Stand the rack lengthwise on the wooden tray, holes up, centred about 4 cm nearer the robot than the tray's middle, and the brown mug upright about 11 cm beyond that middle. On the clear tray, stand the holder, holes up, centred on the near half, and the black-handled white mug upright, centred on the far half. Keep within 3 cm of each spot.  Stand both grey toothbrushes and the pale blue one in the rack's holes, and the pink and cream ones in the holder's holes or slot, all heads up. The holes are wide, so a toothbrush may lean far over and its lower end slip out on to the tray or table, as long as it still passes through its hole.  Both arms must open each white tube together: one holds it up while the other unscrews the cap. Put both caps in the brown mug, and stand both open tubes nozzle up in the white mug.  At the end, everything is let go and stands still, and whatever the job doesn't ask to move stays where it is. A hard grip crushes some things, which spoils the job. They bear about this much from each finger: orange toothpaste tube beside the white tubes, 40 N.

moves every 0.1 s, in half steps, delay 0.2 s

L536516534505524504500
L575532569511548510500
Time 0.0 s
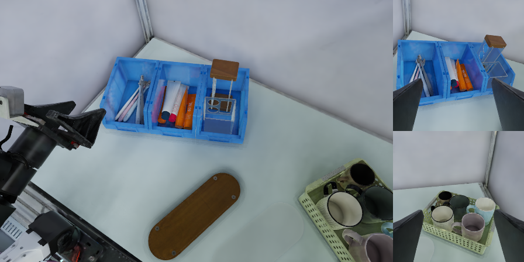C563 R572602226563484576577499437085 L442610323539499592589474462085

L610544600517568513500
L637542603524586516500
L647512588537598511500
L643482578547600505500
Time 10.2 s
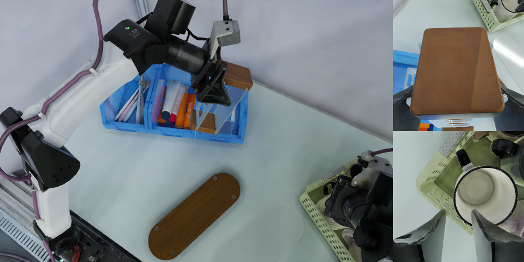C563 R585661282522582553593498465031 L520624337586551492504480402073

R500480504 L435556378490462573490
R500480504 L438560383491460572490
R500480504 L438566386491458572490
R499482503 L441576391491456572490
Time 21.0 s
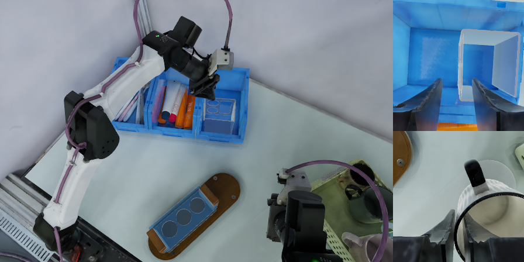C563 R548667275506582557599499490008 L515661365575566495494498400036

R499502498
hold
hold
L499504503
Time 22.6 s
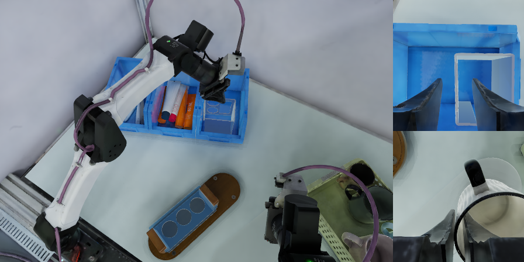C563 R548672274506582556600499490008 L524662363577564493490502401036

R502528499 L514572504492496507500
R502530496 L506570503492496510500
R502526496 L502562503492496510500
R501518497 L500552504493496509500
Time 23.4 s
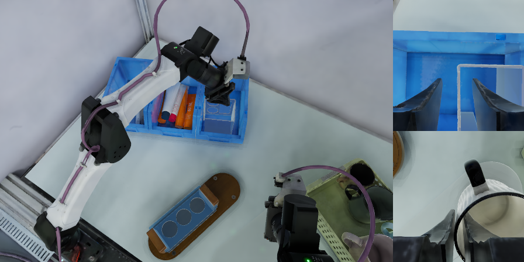C563 R549674275507581558600499490008 L527666363577563495491502400036

R498512492 L498532497494500506500
R498512492 L498514497
R498512492
R498512492 L500484500
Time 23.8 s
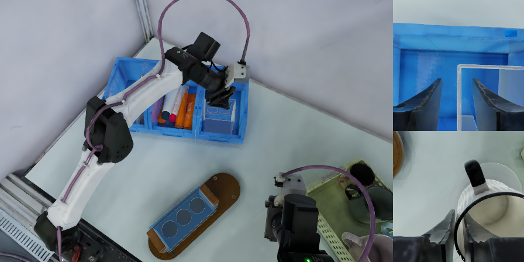C563 R549674275507581558600499490008 L527672363575566494492499400036

R498512492 L500478500
R498512492 L500478500
R498512492 L500484500
R498512492 L499490498
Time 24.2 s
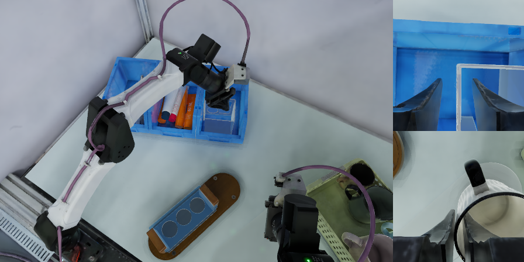C563 R549674275507581558600499490008 L527673363575566493492499400036

R498512492 L500492500
R498510492 L500494500
R498512492 L500494500
R498512492 L500494500
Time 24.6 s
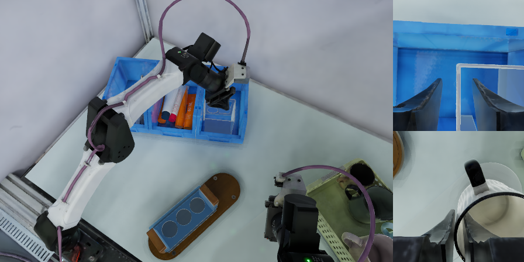C563 R549674275507581558600499490008 L527672363575566493492498400036

R498512492 L500494500
R498512492 L500494500
R498512492 L500494500
R498512492 L500494500
R498512492 L500494500
R498512492497500502523 L500494500502500499465
R498512492497500502523 L500496500502500499465
R497510490495500503520 L500496500502500499478
R497502490 L501494502
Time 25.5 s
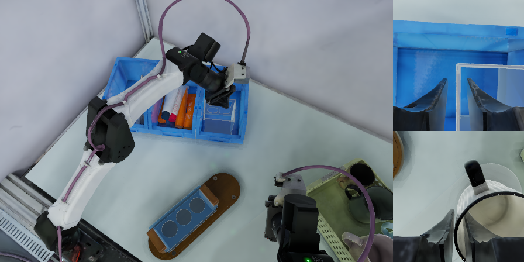C563 R549675276507581558600499490019 L527672363575566493492498400013

R497492495 L501494502
R497492495 L501494502
R497492495 L501494502
R497454499512500500500 L503456501506500494497
R497416502523500500500 L506416499512502488497
R512382512531500498500 L503380498519502484497
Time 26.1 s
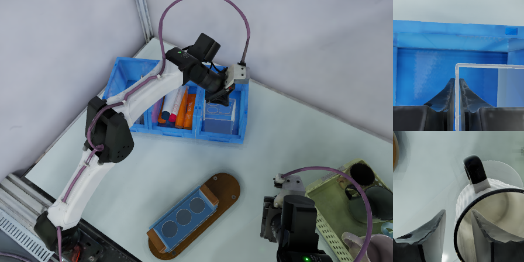C563 R549676275507582557600498490030 L527672363575566493492499400004

R525368523536498498500 L502352496521504481497
R563378540525498499500 L498346485523504480497
R593392552513494499500 L495358473524506481497
R615406558503492498500 L490378432526506485497
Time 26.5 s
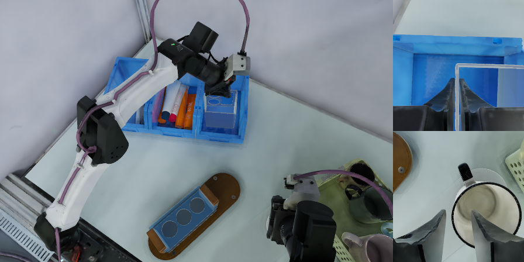C563 R551661276507574567599500489030 L527658363579562498492507401004

R620426557497486499500 L492392400531508486497
R615456553496482498500 L496400375536508486497
R614470551501482497500 L506390376545508483497
R619490556510482494500 L512402382552506479497
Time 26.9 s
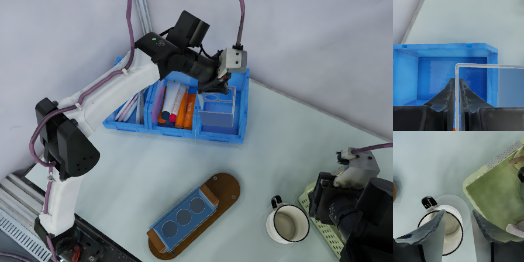C563 R572644286510570571599499487030 L523640350581558500489516402004

R623500563518482492500 L510422387555504479497
R619514569523482491494 L515450387558502480497
R620516578530482487494 L522462387562500480497
R583526570523484491495 L530474385567500477497
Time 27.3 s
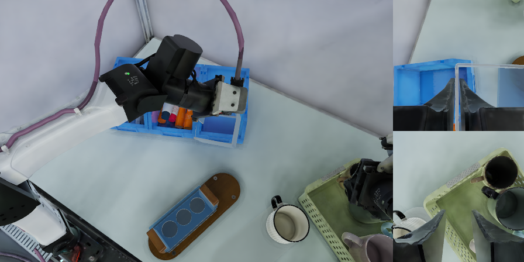C563 R593644292508569572599499490029 L522626324586551504482537409004

R548538558516486495500 L533478383573500474497
R517548545507488500500 L536478384576498472497
R508556537502490503500 L538474387577496469497
R505534532503492501500 L537468390576494464497
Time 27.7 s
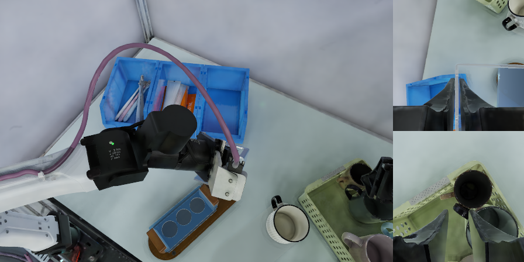C563 R607654297506566574600499492024 L523625296590544508476563426004

R503512528506494499500 L535464389577492462497
R502488527510494494500 L531466391574492461497
R504478526512494493500 L528468391572490460497
R504478526512494493500 L529496404562488464497
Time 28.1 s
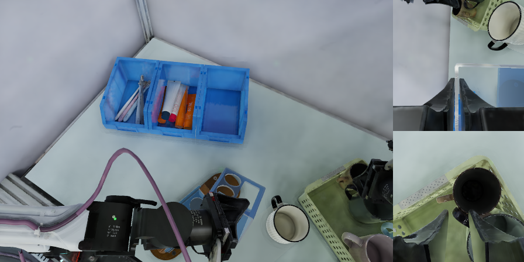C563 R607663298503570572600503494024 L527627270595531510477586455004

R503478524510494494500 L527532412556486469497
R502480522511496496500 L521576432546486475497
R500488516508496498500 L514596445537484476497
R498498508 L509610460526486478497
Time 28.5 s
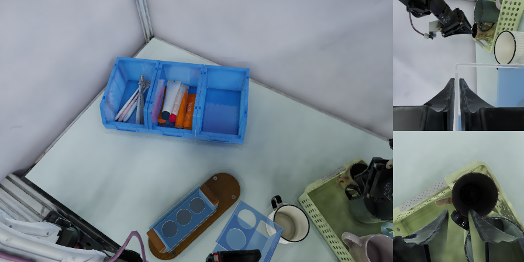C563 R608661300503567574600501495024 L530630248598515510486598485004

R497504502 L505612465518486475497
R496506500 L503596482509488476497
R497506499 L500576496503488477497
R497506499 L498560508498488478497
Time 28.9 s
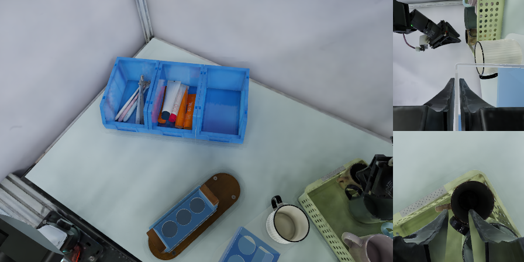C563 R608659301503565576600500496024 L532652238599512512488599502004

R499506498 L497554515495488480497
R499506498 L496538514495490484497
R499504498 L494524513497490488497
L494504513498492489497
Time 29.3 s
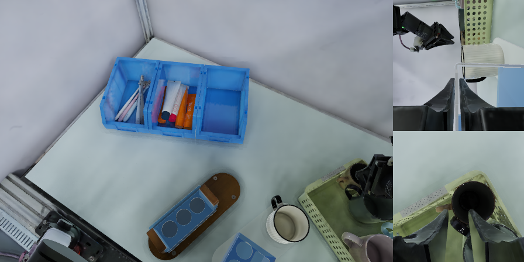C563 R608659302503565576600500497024 L532664237599506513493600503004

L495500512498492492497
L494510510500492496497
L494514510501492497497
L496514509501494497497
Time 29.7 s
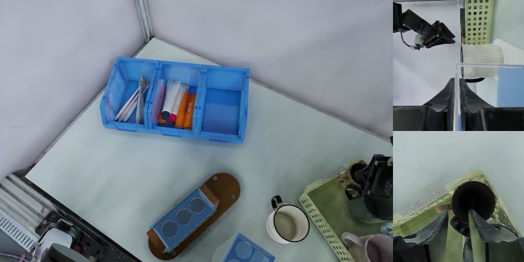C563 R608659302502565576600500497024 L532663237599503514497600502004

L497514506
L498504504
hold
hold
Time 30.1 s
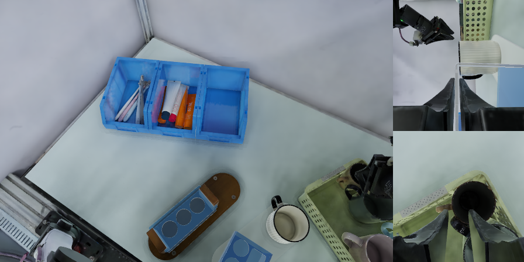C563 R608659302502565576600500497024 L531665238599502517498600502004

hold
hold
hold
R493512504 L502516499
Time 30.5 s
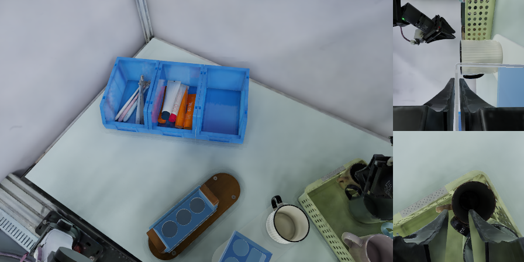C563 R608659302502565576600500497024 L531665238599501517499600502004

R485522511 L502528499
R486538515 L502536499
R491554519 L502538499
R501562518 L502528496
R507562517499506498500 L505518497
R511548515501508497500 L505516497
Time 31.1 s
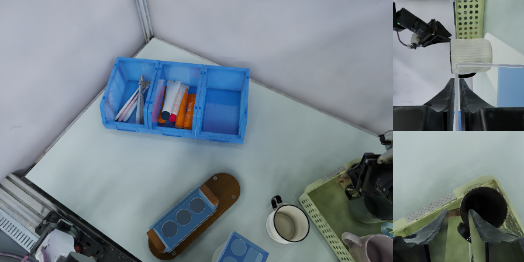C563 R605663304500565576600501500024 L531671239598503517497600503004

R510536513502508496500 L507514496
R511522510503508498500 L506514494
R509516507503506498500 L506514494
R506512506 L507514496
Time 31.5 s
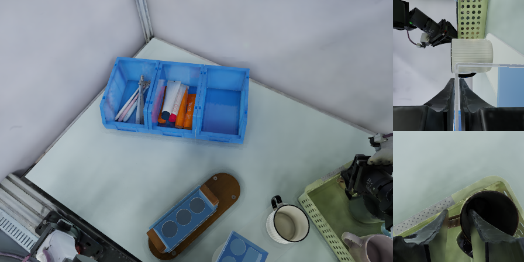C563 R605670306501567575600501499024 L530671239599500517500600502004

R503510505 L507514496
R503508505 L507514496
R503508505 L505514497
R502508503 L503514498501500506497
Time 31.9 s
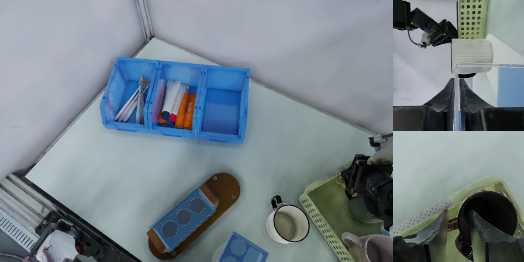C563 R605671306501566575600500498024 L531671239598499517500600502004

R502506503 L502514499501500506497
L500514500501500506497
L498514501501500506497
L498514501501500506497
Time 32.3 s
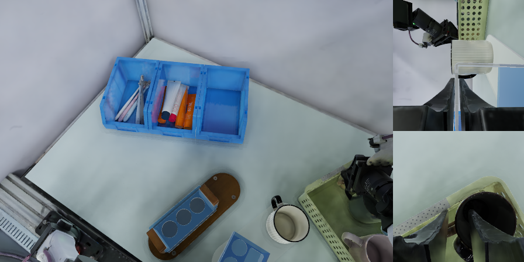C563 R606672306503566575600500496024 L531671238598499517501600502004

R497498502 L498512501
R497498502 L498512501
L498512501
L498512501
L498510501
L498510501
L498510501
L498510501
L498508501
L498508501
L498508501
R498498501500500500476 L498508501500500504521
R498498501500500500476 L498508501500500504521
R501500497500500500486 L497508499499500503518
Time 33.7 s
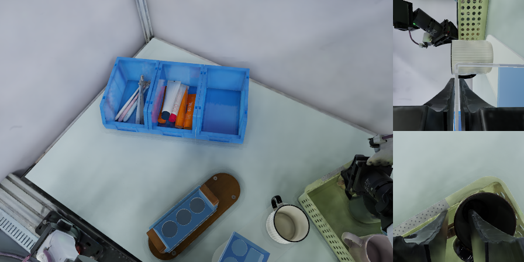C563 R606672306503566575600500496019 L531671238598499518500600502005

R504500495498500501492 L497494499
R504500495498500501492 L497492499
R502500496498500501492 L497492499
R502500496 L497492499
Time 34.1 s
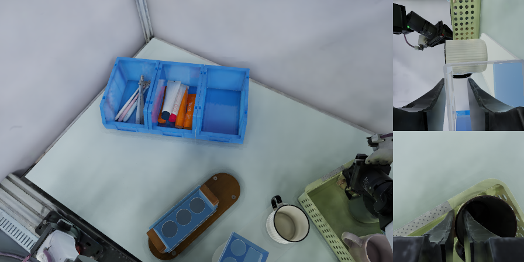C563 R605672307503565576600499496008 L531673238598503518496600503024

R502500496 L492492470498508497521
R502500496 L483492440500514496521
R502500496 L477486418499520494515
R502500496 L479476413497520490500
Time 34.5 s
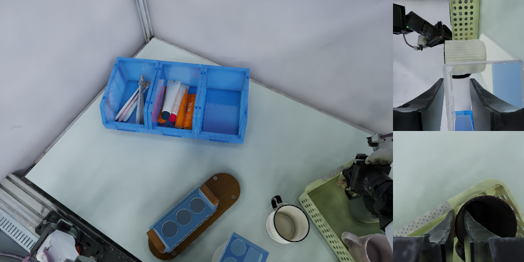C563 R605672307503565576600499496008 L531674237599504516496600503037

R502500496 L486428445486506480500
L494382478473492470500
L498342508463478461500
L499306526454470453500
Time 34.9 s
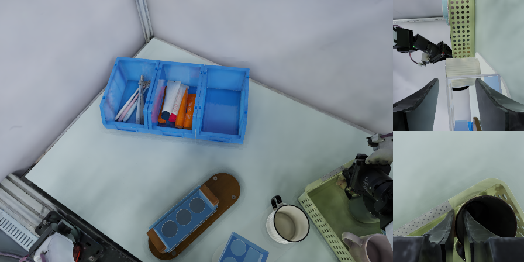C563 R605672307503566575600500496008 L527674223600504506495600503045

L489316564446456455500
L475346600442446464500
L459388643440434477500
L449414669438426485500
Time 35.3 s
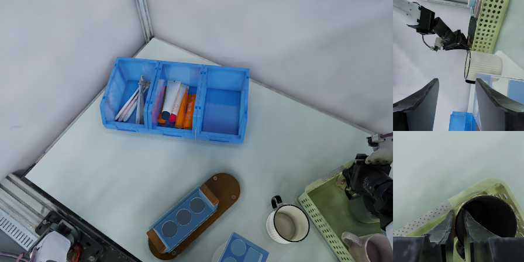C563 R605672307503566575600500496008 L526655227598491519512598486045

R500466500 L442434694437420491496
R500434500 L434448699437418495500
R500402500 L430460692439420499500
R504378502505500497493 L429466683440422500500
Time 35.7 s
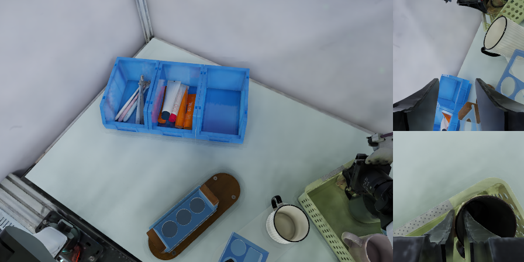C563 R605671306502567574600501497008 L520641249585495552527589464043

R503358494516500495493 L432470677443424501500
R503344485526502494493 L427478680443426501500
R493334476535504493493 L416490689444426503500
R489318474543508491493 L408492695443426501500
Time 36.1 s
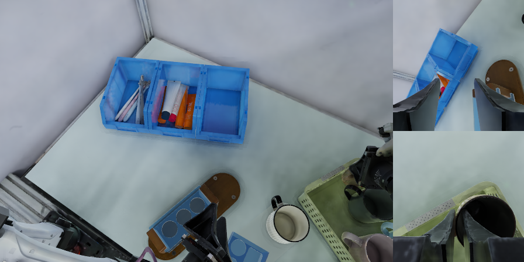C563 R605661307500568573600503497007 L513636275562512577543577453041

R459340478537518492493 L406500687445432497500
R433366488530526492493 L413512665449444495500
R395406499518538494493 L425530649451452496500
R368434508508548493493 L437538649455456494500
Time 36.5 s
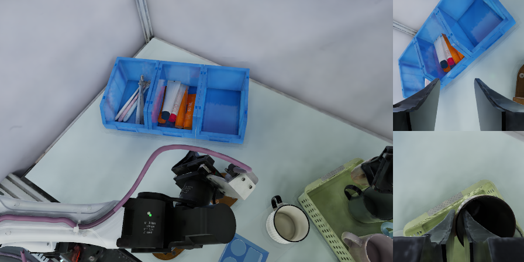C563 R601644302502559581600504495007 L502634307529533590563563456041

R358448507501558495493 L445534651457458490500
R371452502500568493493 L450528652460458487500
R388458491499576494493 L453522653463458485500
R398464481497580495493 L456520654465460484500
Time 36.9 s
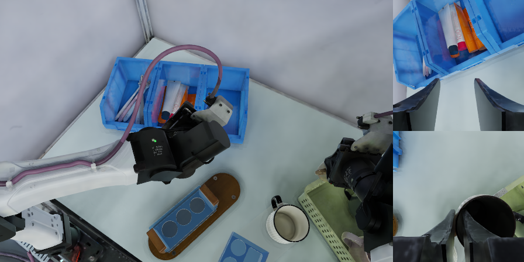C563 R574639304510562578599504485007 L490641332505553584575553462041

R402468483499580494493 L458532634466462485500
R404472491502578492493 L460542618464462486500
R407508496502574492493 L472564575468464489500
R409536491499570491493 L482580541468466489500
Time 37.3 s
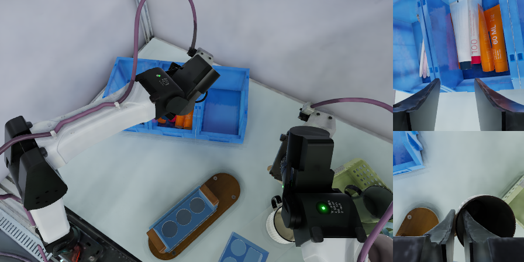C563 R548637304526567569593502463007 L482648357489568573587542473041

R413554491503564489493 L485586514474472492500
R416554496508560486493 L489576509481476491500
R443548498512550486493 L488556519492484491500
R472544500515542486493 L484542528499490491500
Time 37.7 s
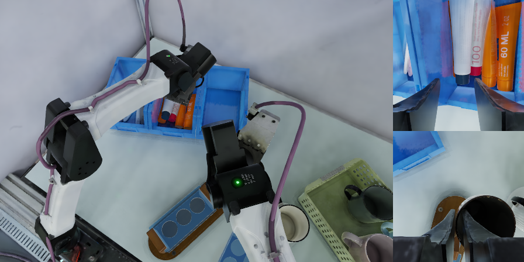C563 R525647305539572557583499444007 L479663363480579557591536482041

R511540498517534485493 L482522529503494494500
R532534502519528484493 L488508528506496494500
R540516504518522483493 L496492525508498493500
R534500510519516484493 L500490523507500496500
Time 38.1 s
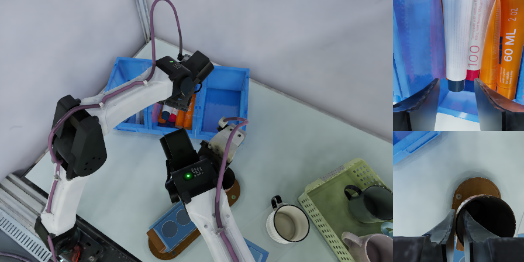C563 R513659304546573551576498435007 L477672363478582552593535485041

R530480515520514486493 L498490520505500497500
R530474515519512484493 L495490519505500497500
R531474510516512484493 L497490518
R533476509516512484493 L496490516
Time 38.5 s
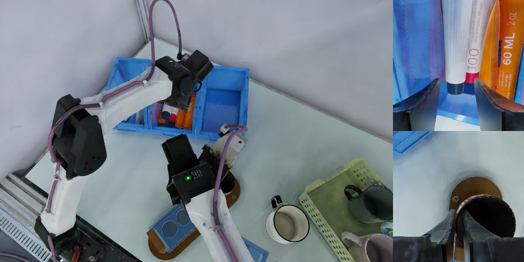C563 R514663303547572550574498433007 L478672364479582553593533486041

R530476508514510485493 L498492508
R526476505511508487493 L500492504
R521472504510506489493 L503492501
R516474504509506492493 L502494499
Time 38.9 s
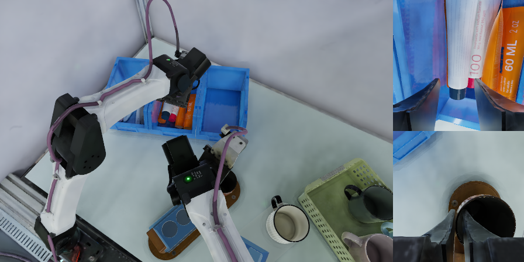C563 R515664304551569551572498431007 L477672366479581554594532488041

R511478503507504496493 L502494499
R506482499 L502494499
R502486499 L502494499
R501488497 L502494499
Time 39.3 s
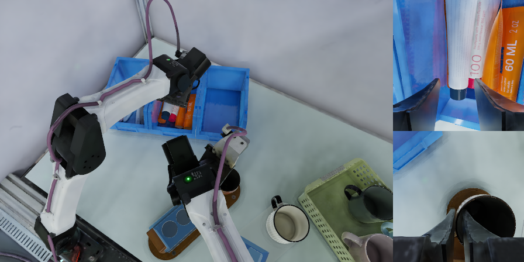C563 R517662305555566552570497429007 L477672366479581554593533487041

R499494498 L502494499
L500494500
R499508498 L500494500
R499508498 L500494500
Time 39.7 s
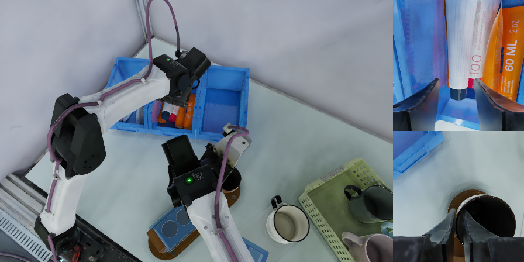C563 R518659305555565553570499429007 L477672366479581554593533487041

R499508498 L500494500
R499508498 L500494500
R499506498 L500494500
R499506498 L500494500
R499506498 L500496500
R499506498 L500496500
R499506498 L500496500
R503518501 L495504508505500497500
R505528501 L491512517508502493500
R504534502 L486522520508502493500
R501532506 L485530523508504493500
R495528512 L489538520502504496500
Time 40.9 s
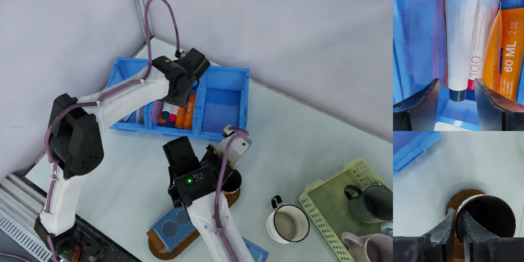C563 R518662304556565552570497428007 L477672367480581556594532487041

R494528513 L494544513500504500500
R494522510 L499540505497504502500
R494518510 L500546500495502503500
R495514508 L497552495491502505500
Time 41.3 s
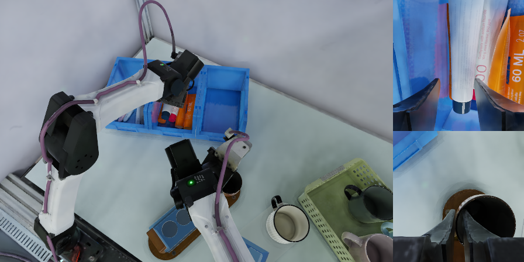C563 R519665304556565552570497428007 L475675369482580558594530487041

R495512508 L493558492491502508500
R495512508 L492558491489502509500
R497512506 L492558491489502509500
R497512506 L492558491489502509500
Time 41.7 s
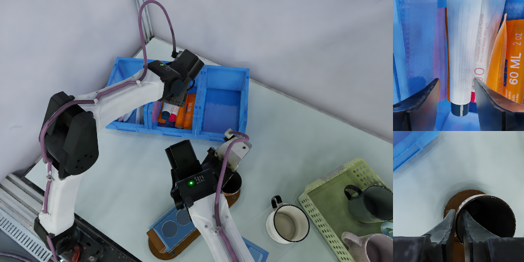C563 R519665304556565552570498428007 L475675370483579559595530487041

R498512504 L492558491489502509500
R498514501 L492556491489502509500
R498512501 L492556491489500509500
R497510499 L492550491491500508500
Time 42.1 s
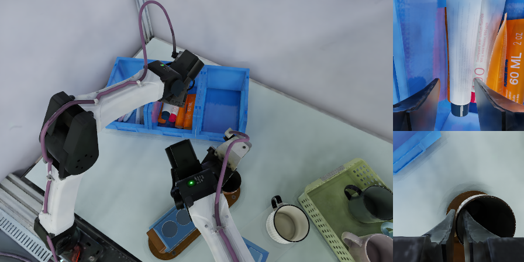C563 R519665305555564553570499428007 L475675370483579559594530487041

R497510499 L493534492493500504500
R499510498 L496510498
R499510498 L496506498
R499510498 L496506498
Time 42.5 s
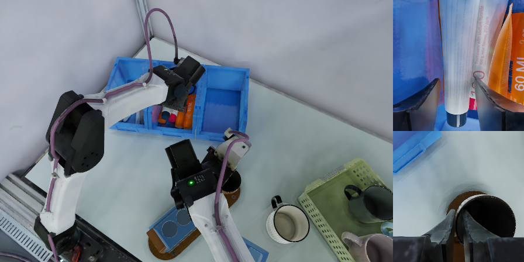C563 R519665305555564553570499428007 L475681369481581556594532485041

R499510498 L496504498
R499508498 L496504498
R499508498 L498504497
R499508498 L498504497
R499508498 L498504497
R499508498 L498504497
R499508498 L498504497
R499508498 L498502497
R499508498 L498502497
R499508498 L498502497
R499508498 L498502497
R499508498 L498502497
R499508498 L498502497
R499508498 L498502497
R499508498497500499517 L498502497498500501460
R499508498497500499517 L498502497498500501460
R499508498497500499516 L496502498499500503471
